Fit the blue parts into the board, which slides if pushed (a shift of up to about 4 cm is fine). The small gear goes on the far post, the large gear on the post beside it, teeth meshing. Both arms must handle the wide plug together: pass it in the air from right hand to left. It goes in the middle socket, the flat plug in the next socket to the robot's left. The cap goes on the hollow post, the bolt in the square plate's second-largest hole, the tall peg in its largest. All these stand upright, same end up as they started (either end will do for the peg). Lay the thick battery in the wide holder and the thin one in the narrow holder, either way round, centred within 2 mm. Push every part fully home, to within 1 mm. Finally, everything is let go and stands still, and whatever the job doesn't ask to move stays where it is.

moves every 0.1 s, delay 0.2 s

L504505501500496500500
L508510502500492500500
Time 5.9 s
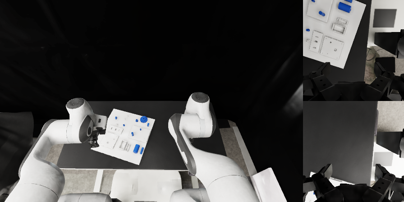C552 R544705350500600501498501400085e544623231 L418708348500600499501499400085e419623230

L515518505500489500500
L518522506500487500500
L521525507500486500500
L522526506500485500500
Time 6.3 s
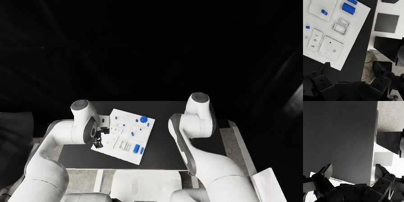C552 R544705350500600501498501400085e544623231 L423714349500600499517499401085e421621233

L522526507501486500500
L522527507501486500500
L522527507500486500500
L522527506500486500500
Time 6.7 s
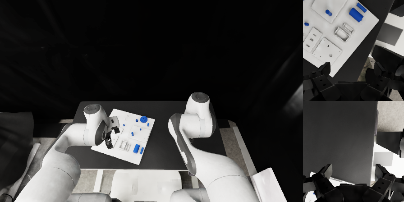C552 R544705350500600501498501400085e544623231 L432725351500600500539500408085e423619240

L522526507500486500500
L521526506500486500500
L521527507500486500461
L522527508501485500461
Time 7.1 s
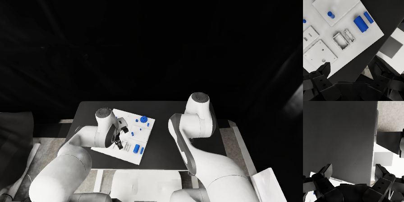C552 R544705350500600501498501400085e544623231 L442736353500600499557499418085e425617250

L522526507500485500464
L522526507500486500473
L521526507500486500481
L521527507500486501490
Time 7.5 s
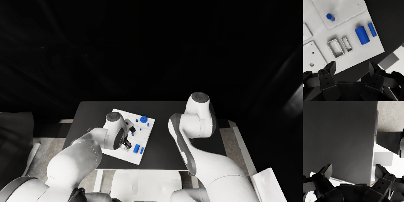C552 R544705350500600501498501400085e544623231 L451747356501600499574499433056e427615263

L520526507500487501500
L517522507501489500500
L512517505501492500500
L509513503500492501500
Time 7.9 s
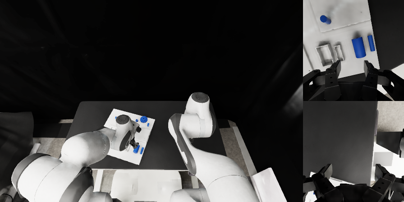C552 R544705350500600501498501400085e544623231 L459758358501600499586499449046e428616277

L509511504500492501500
L508511504500494500500
L506509502500495500500
L504507501500496500500
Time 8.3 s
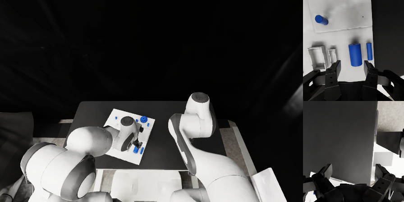C552 R544705350500600501498501400085e544623231 L462763359500600500591500459046e427618285

L504506502500496500500
L504507502500496500500
L504507502500496500500
L504506502500496500500
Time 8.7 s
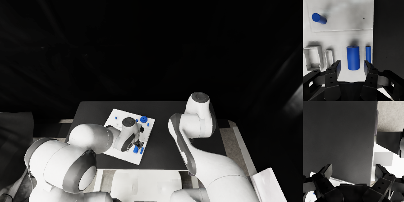C552 R544705350500600501498501400085e544623231 L464766359500600499594500465046e427619289

L502504501
L501502501
hold
hold
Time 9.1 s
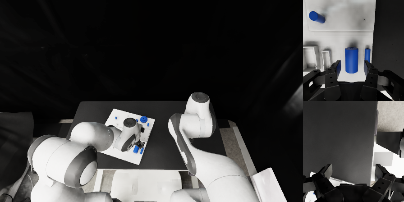C552 R544705350500600501498501400085e544623231 L465767359500600499595499468046e427620292

hold
L499505500
L498509499501500500500
L498512499
L499511499
L500508500
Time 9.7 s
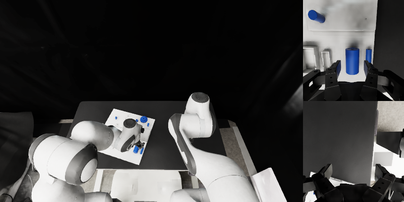C552 R544705350500600501498501400085e544623231 L464770359500600500595500468046e426620294

L501506501
L501506501
L500507501
L500507500
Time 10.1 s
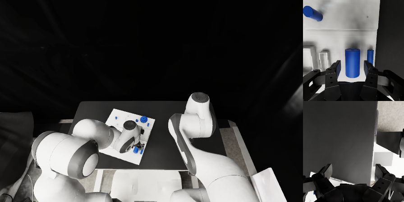C552 R544705350500600501498501400085e544623231 L464773359500600500595500468046e426622298

L500504501500500500460
L501502501500500500460
L500500501500500500460
L500501500500500501466
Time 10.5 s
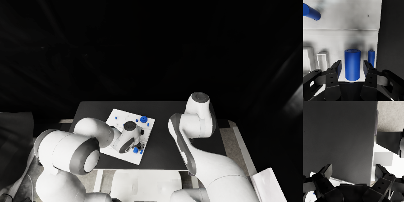C552 R544705350500600501498501400085e544623231 L464775359500600500595500468035e426623300

L500501499500500500470
L500501499500500500470
L500501499500500500470
L500496499
